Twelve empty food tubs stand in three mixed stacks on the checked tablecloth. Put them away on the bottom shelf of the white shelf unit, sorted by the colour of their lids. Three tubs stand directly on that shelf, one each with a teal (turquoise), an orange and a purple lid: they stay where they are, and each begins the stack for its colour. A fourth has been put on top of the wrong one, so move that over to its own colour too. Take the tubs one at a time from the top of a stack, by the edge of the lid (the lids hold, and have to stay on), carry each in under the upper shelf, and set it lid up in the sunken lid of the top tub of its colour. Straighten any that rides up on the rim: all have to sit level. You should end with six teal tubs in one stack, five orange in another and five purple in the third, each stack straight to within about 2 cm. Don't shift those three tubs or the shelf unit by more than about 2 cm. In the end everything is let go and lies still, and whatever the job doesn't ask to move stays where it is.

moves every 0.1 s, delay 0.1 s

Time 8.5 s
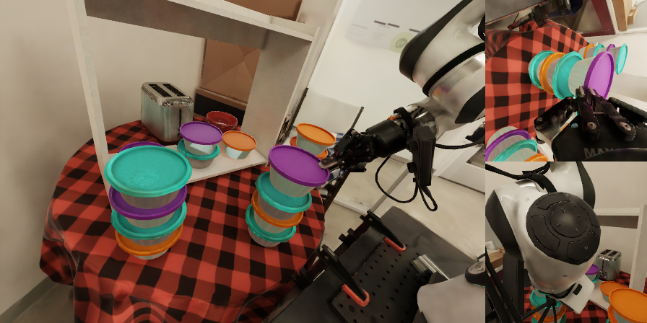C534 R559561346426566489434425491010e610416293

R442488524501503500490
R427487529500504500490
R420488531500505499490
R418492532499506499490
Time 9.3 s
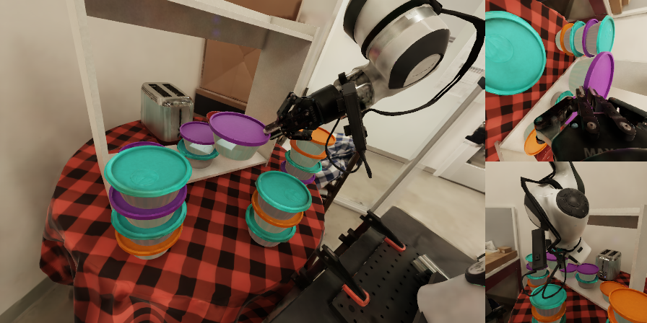C534 R521553359425566495434425495010e595417297

R414519528499509499490
R415529527499509499490
R415537525499509499490
R421544523499509499490
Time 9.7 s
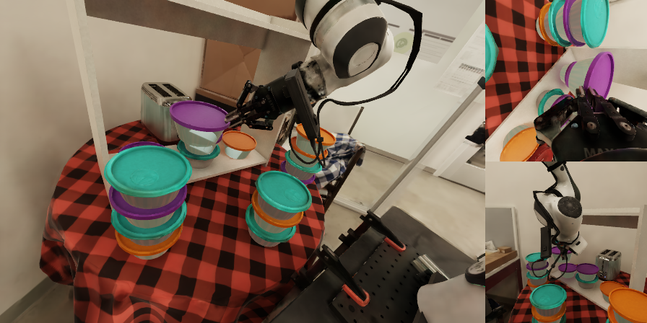C534 R498555366425566500434425500010e580423301

R427548522499509499490
R436548520499508499490
R444546519499507499490
R452542518499506500490
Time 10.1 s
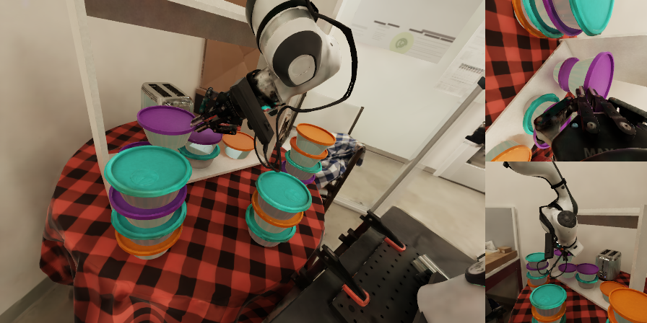C534 R479565370426567505433426504010e563433306

R457538516499505500490
R463533514499505501490
R467530512499504501490
R473528509499504501490
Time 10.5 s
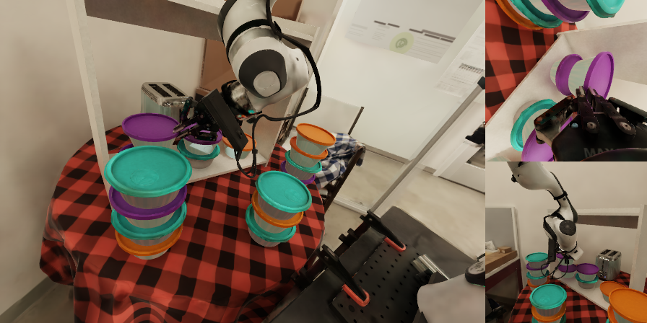C534 R468574374426567506433426506010e553442309

R477527507499504501490
R484526504499504501490
R489525502499503501490
R493523500
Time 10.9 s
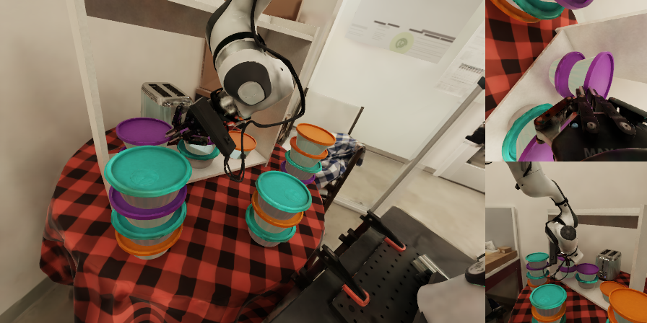C534 R464580376426567507433426507010e549448311

R495521500
R495518499
R495516499
R495512499
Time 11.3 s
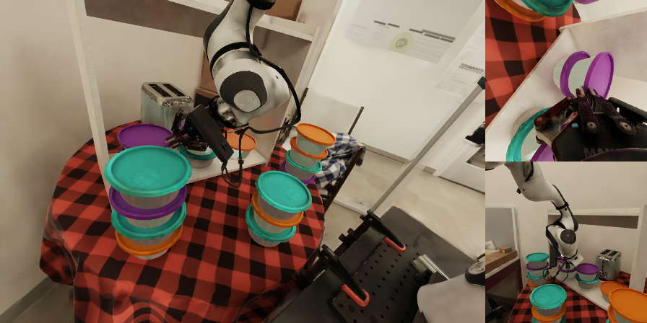C534 R464585376427568508433427509010e547451311

R494509499
R494507499
R494505499
R495505498
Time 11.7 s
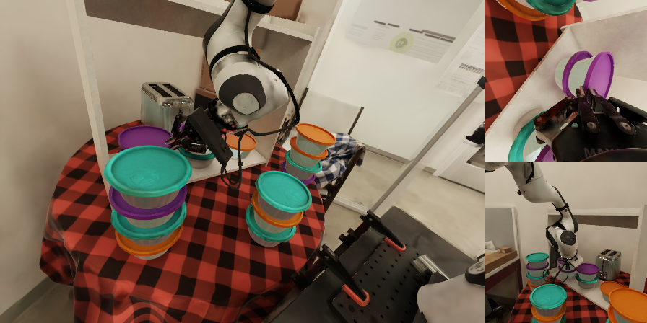C534 R464586376427568508432427509010e546452312

R495505498
R496505498501500502533
R497504499500500501533
R498502501500500501533
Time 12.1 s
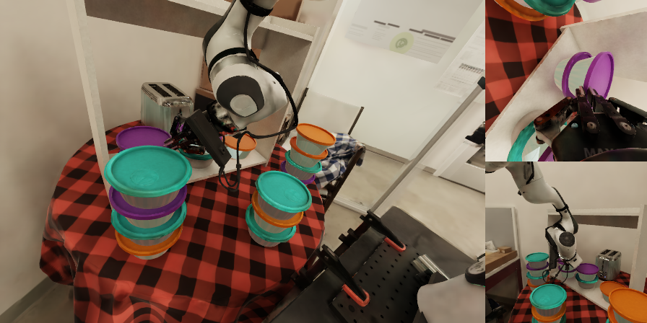C534 R463587376426567509433426509015e546453312

R500502501500500500523
R502502501500500500513
R502503500
R501502499
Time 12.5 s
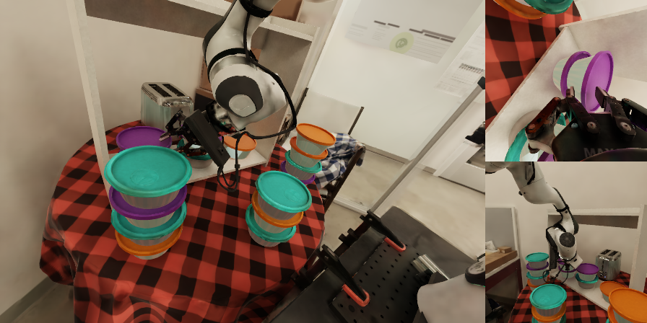C534 R462587376426567509434425508044e546453313

R500501498
hold
hold
hold
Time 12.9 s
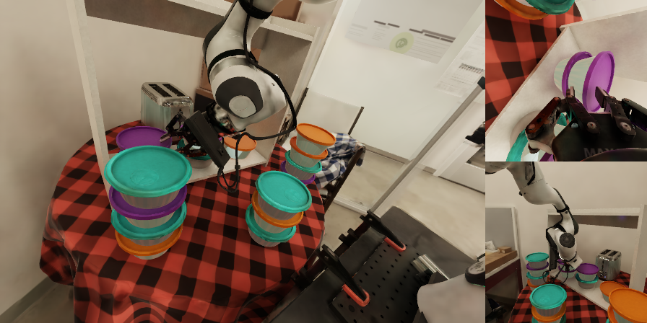C534 R462587376426567509434425509043e546453313

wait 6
R508493500
R516487499
R533479503500501500500
R550472505500502500500
R567469511499504500500
R578468516499506501500
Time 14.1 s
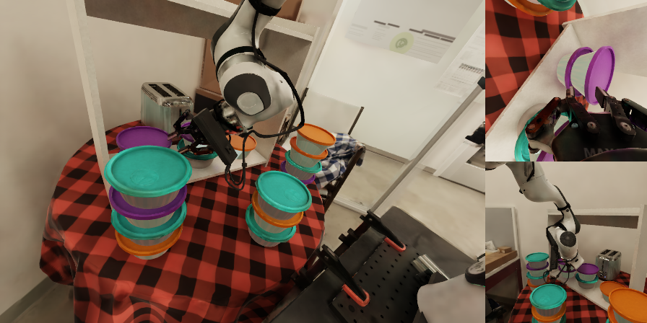C534 R469585379427567511433426509043e549450313

R579471521499507501500
R575475524499506501500
R563480523499505501500
R552485521499503501500
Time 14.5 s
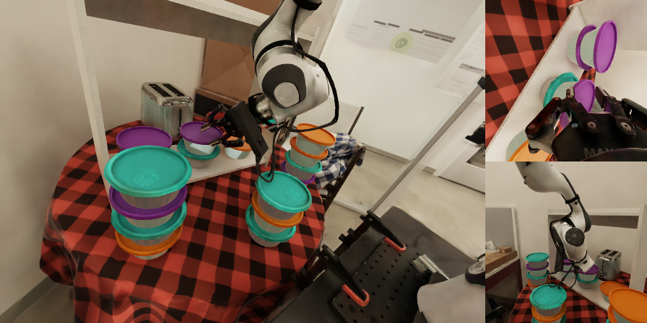C534 R490579389428567518435425515043e558442315

R541489517499502500500
R534492514
R527493510
R523494507498499500500
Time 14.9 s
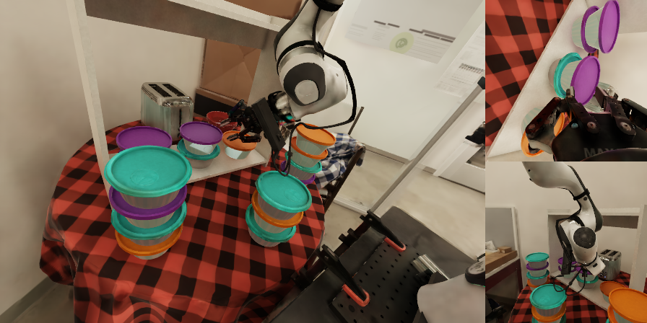C534 R502576397428566522436425517043e562440318

R517494502
R512495497
R508496494497499500500
R506496492497498499500
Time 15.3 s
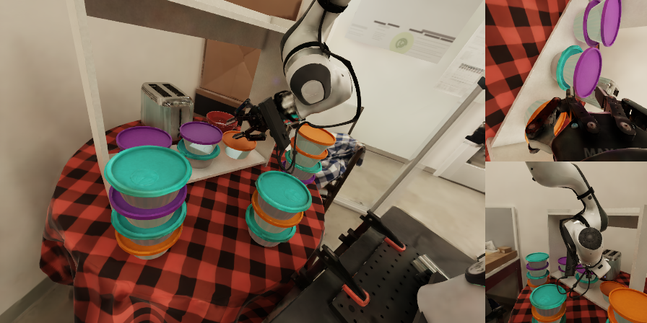C534 R505576400428566523437424517043e564440319

R505496492497498499500
R505496492497499499500
R505495494
R504495496
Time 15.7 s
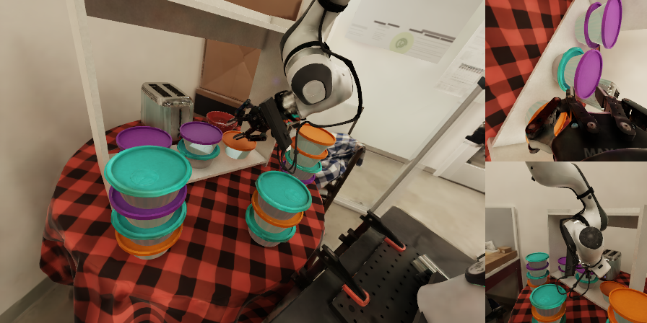C534 R506576399428566521436425517043e564439319

R503497498
R501498499
hold
hold
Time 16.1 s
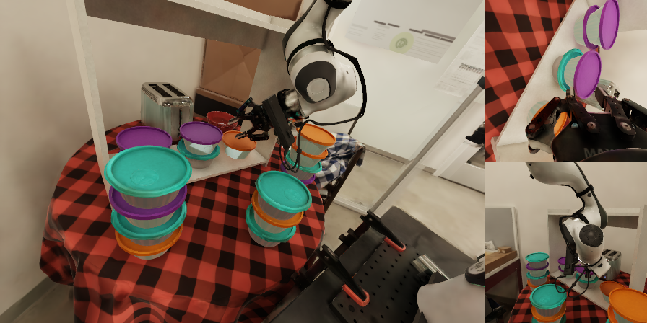C534 R507575398428567520436425519043e565438318

R499502501
R499502501
R499502501
R499502501
R499502501
R499502501
R499502501
R499502501
R499502501
R499502501
R499502501
R499502501
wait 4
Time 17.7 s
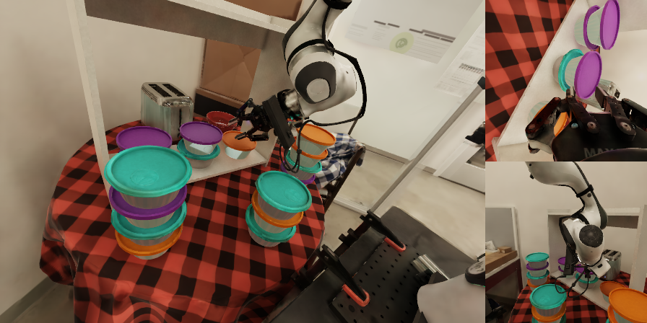C534 R507575398428567520436426519043e565438318

hold
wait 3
R496508501
R491517503
R484527505
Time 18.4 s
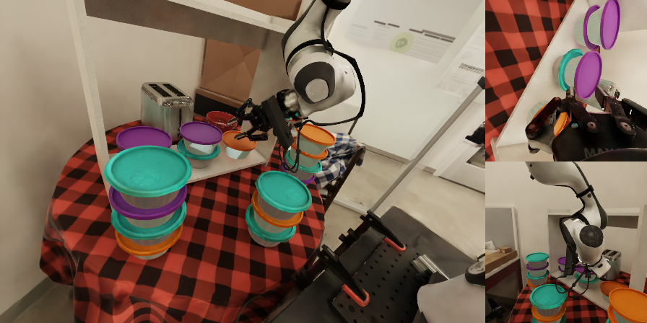C534 R506576398428567520436426518043e564439319

R479532507
R481528506
R482523507
R484518508
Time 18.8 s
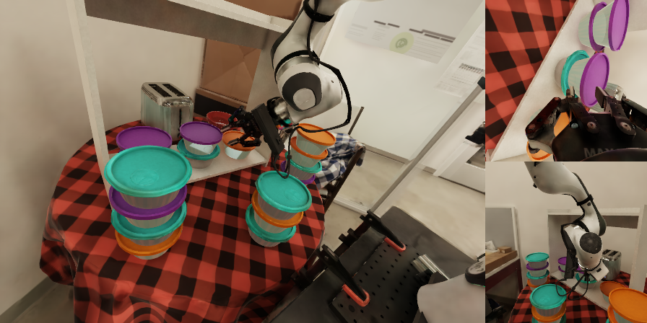C534 R502583398429568519435426519043e560444321

R488511508
R491507506
R495503505
R497501503
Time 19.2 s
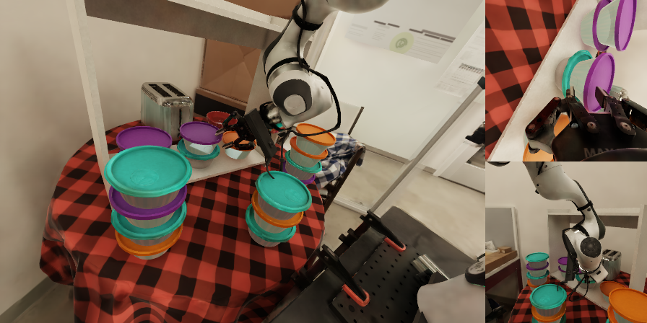C534 R499587400429568519435426519043e557449322

R498499503
R498499502
R499499502
R499499501
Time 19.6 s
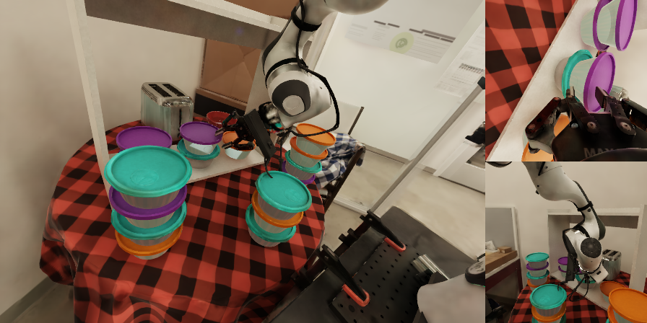C534 R498587400429568519435426519043e557449323

hold
hold
R500500500502499501460
R501500500501499501460
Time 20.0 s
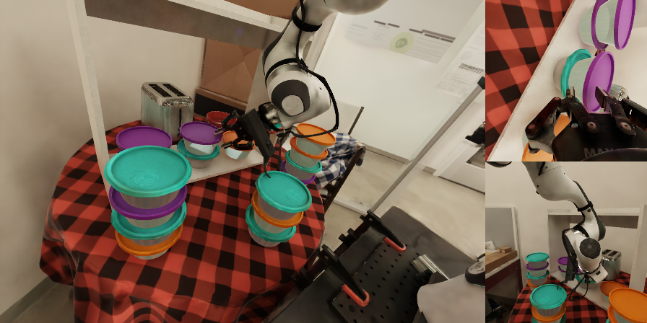C534 R498587400428567520436426519042e557449323

R501500500501499500460
R501499500500499501469
R501499500500500501479
R502500500500500500488
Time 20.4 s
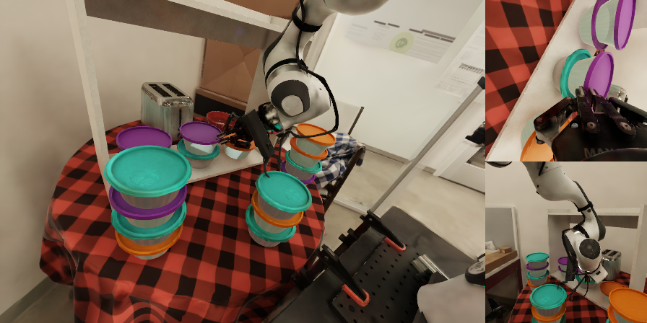C534 R497587401428566520436425518011e557449323

R502501499500500500488
R502501499500500500488
R502501499
R502501499
R502500499
hold
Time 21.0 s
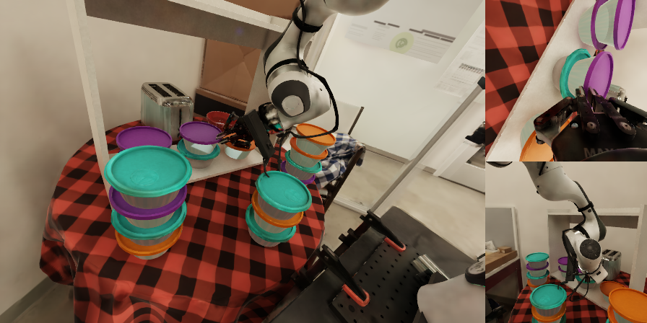C534 R497587401428566520436425518011e557449323

R502495499
R502489499
R502481499
R502472499
R502474499
R502477498
R501481498
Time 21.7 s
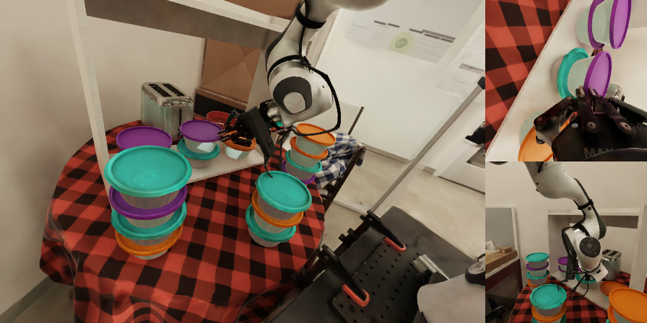C534 R498584401428566521437424518011e558448322

R500485498
R500487499
R500487499
R499488499
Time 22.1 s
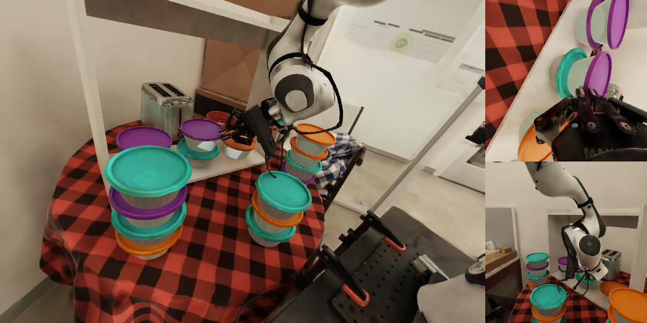C534 R498583401428566521437425517011e559446322

R499490499
R499494499
hold
R500502499
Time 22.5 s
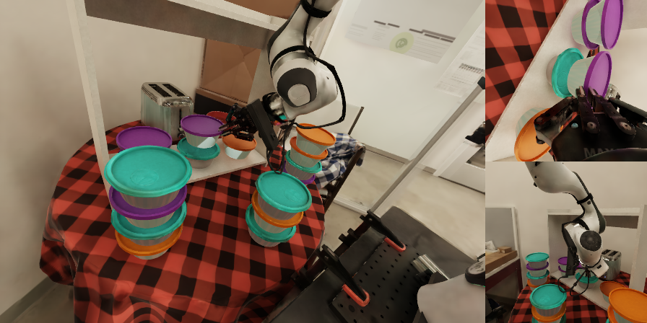C534 R498579401428566521437425518011e560444321

R500504499
R499504499
R499503500
R499502501
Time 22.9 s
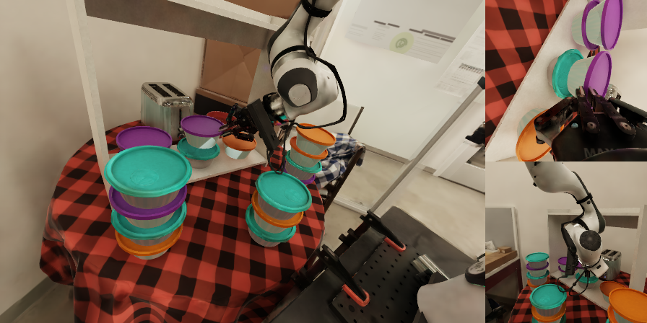C534 R498580400428566520436425518011e560444320

R499502502
R500502502
R500503502
R500503502
R499502502
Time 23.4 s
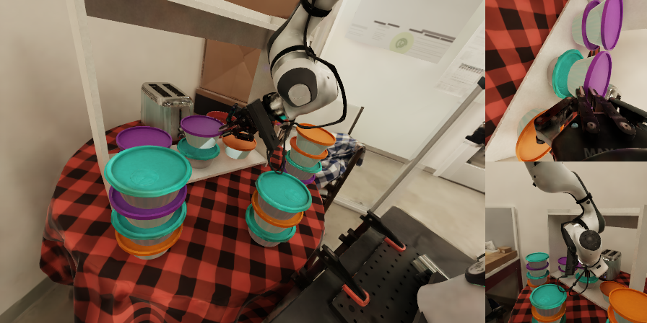C534 R498580400428566520436425518011e560444320

R498501502
R498500502
R498500502
R498500502
R498500502
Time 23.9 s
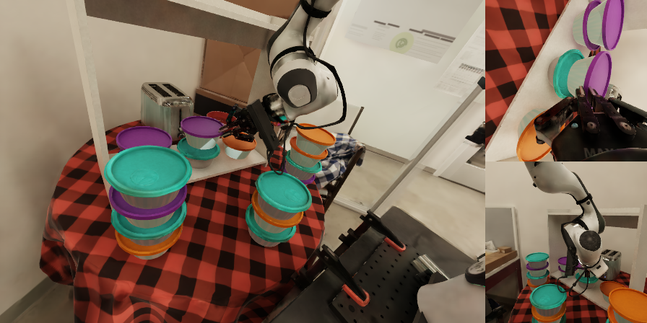C534 R498580400428566520436425518011e560444320

R499500502
hold
hold
hold
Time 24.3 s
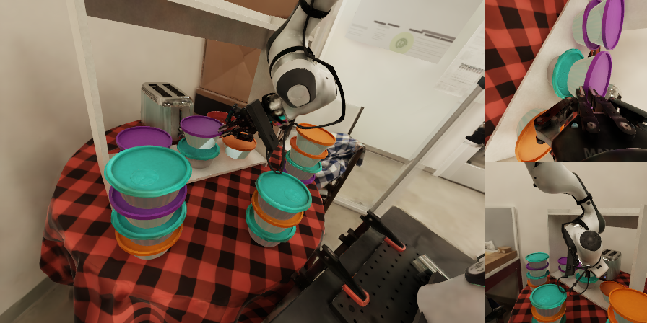C534 R498580400428566520436425518011e560444320

hold
R497489496
R493479492
R486463484
R481448477500501501490
R476448469500500502490
R475454462
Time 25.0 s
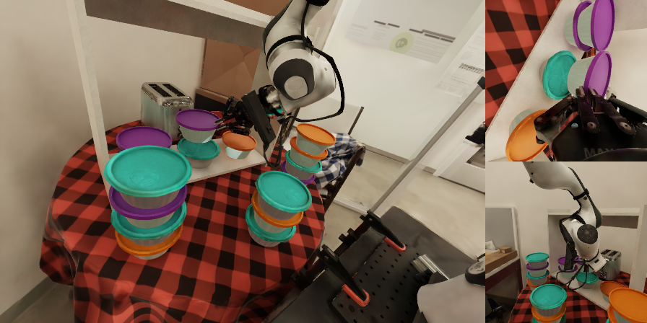C534 R493573399428566522437425518011e560441317

R469471455499497502490
R464485452499496502490
R461496455499495502490
R461502460499495502490
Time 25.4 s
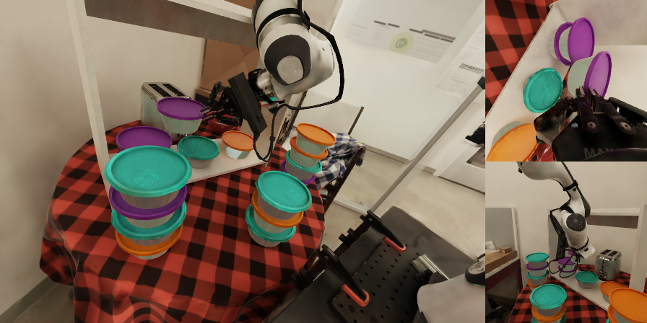C534 R481565389425564519438423517011e561436311

R464503470500495502490
R465504479501496501490
R468505486502497501490
R470506489
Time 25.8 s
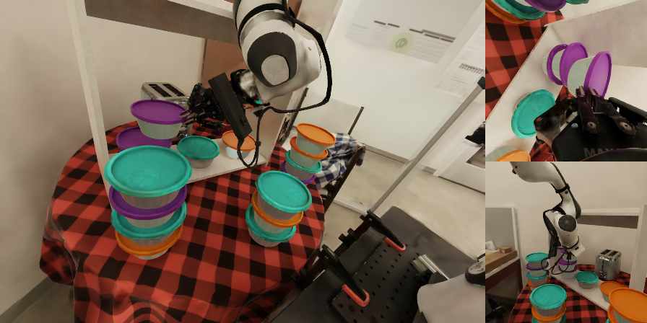C534 R470565378423563513439422514011e558437308

R475508491502499500490
R478509492
R486512496
R492514499
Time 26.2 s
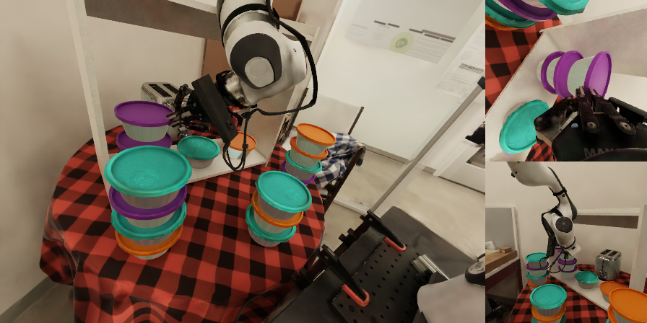C534 R463567375423562512439422513011e555440308

R498515502
R500514503
R501512503
R500510503502499501490
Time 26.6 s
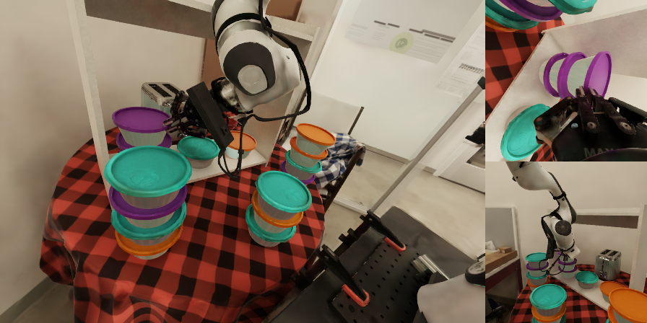C534 R462571375424563512438423514011e552443308

R500506503503499502490
R500504503502498502490
R500503502502498502490
R500503502
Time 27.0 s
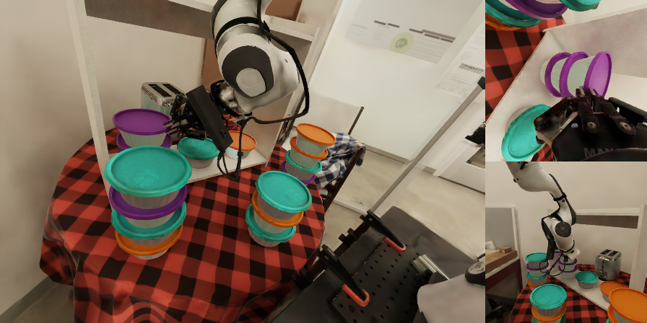C534 R462572375424563513438423514011e552444309

R500503502
R500503501
R501503501502499501533
R500502500501500501533
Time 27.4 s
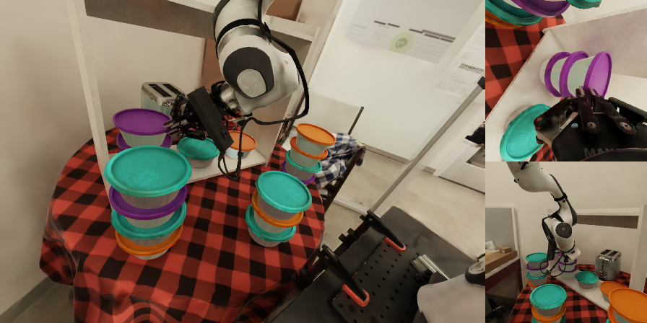C534 R462573375423563512439422512011e552444309

R500502499500500500532
R499501498500500500523
R499500499500500500513
hold
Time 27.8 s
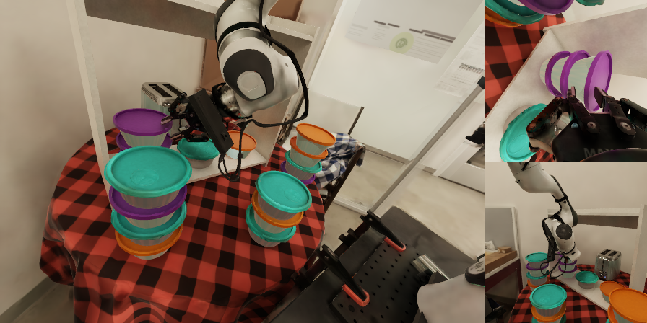C534 R462573375423562513439422512042e552444310

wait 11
R508494497
R516488495
R526481483500497499500
R535474471500493499500
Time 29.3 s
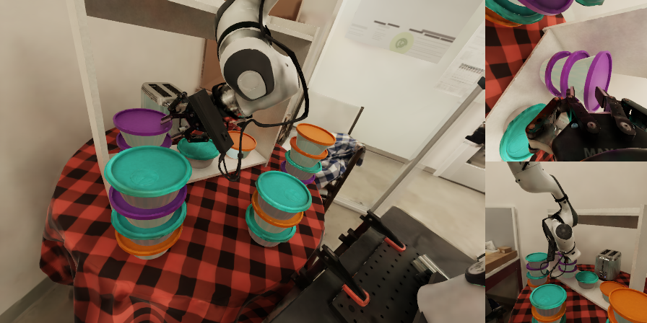C534 R463573375423562513439422512043e553443309

R543470450501486499500
R549468433500480499500
R552467421500475499500
R554467416499473499500
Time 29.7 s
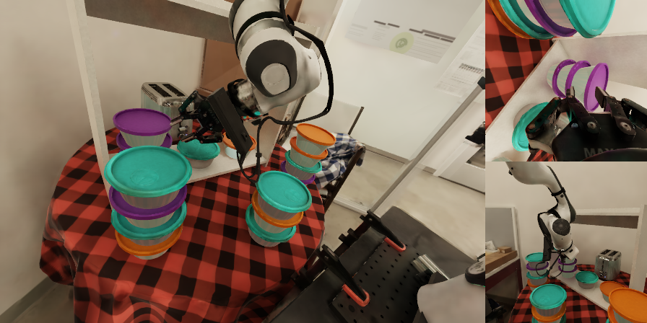C534 R472568366423564506436423504043e560435306

R551469421499476500500
R547471428498479500500
R540475439498484500500
R535479447498487500500
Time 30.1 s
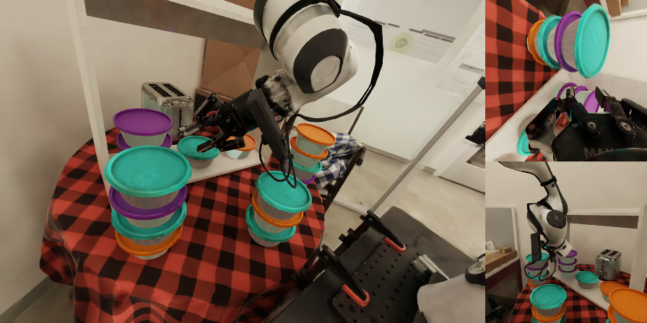C534 R484562347425565490435424490043e571426301

R529482456498490501500
R525485462498492501500
R519489471498494501500
R513491479498495501500
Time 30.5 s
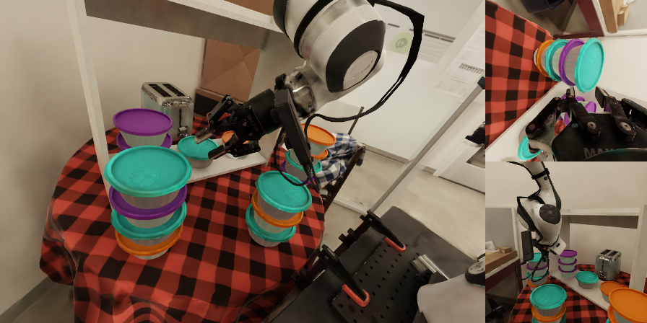C534 R491558338426566485436424485043e579421297

R509493484498496501500
R507495487498496500500
R506496488498496500500
R506496489498496500500
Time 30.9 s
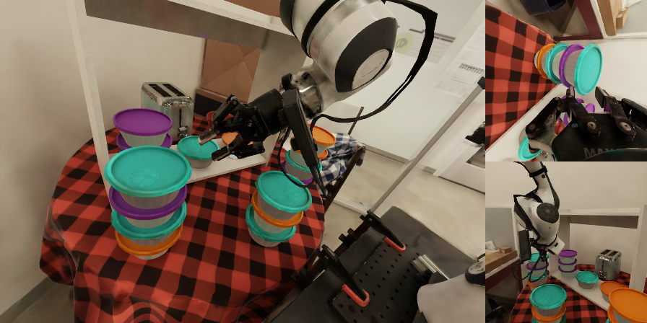C534 R492557336426565484437424484043e581420295

R505496491
R504496494
R502497498
R501498500
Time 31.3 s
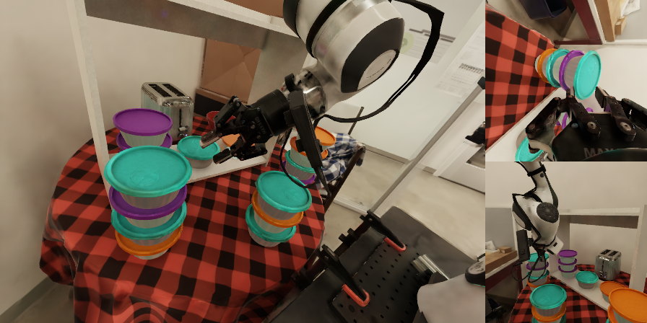C534 R493557333427565481437424482043e583419295

hold
hold
hold
R499502500
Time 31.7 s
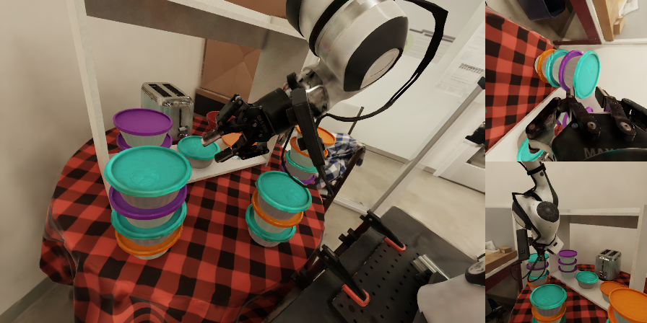C534 R494556333426565480437424484043e584419294

R499502500
R499502500
R499502501
R499502501
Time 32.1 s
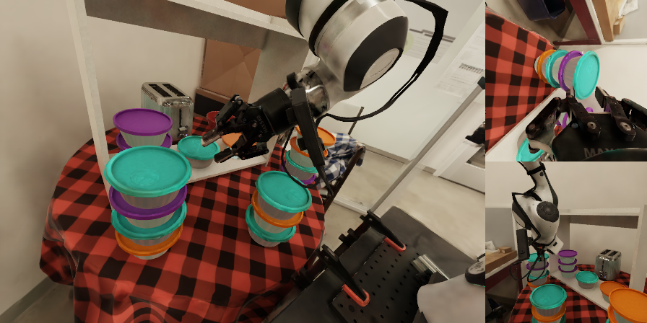C534 R494556333426565480437424484043e583419295

R499502501
R499502501
R499502502
R499502502
R499501502
R499501501
R499501501
R499500502
R494509501
R489517500
R481527497
R476532496
R478528496
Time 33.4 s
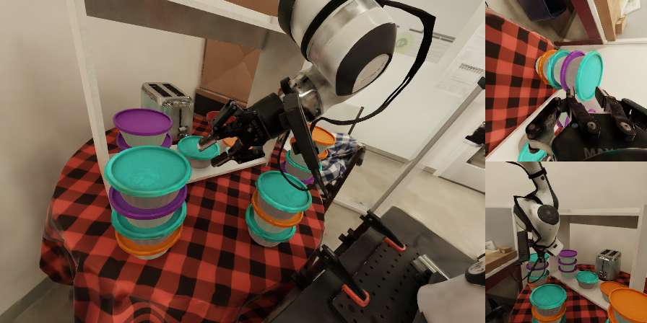C534 R492560333427565480436424485043e579421296

R480524497
R481519498502500502500
R485512499503501503500
R488507499503501503500
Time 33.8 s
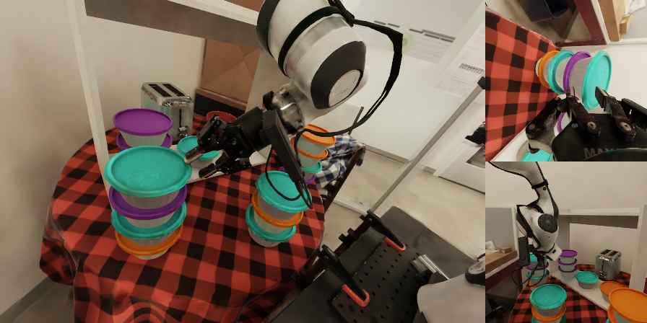C534 R487567331428566479435425485043e571425298

R492504499502500503500
R495501500502500502500
R496499500502500502500
R497499500502500502500
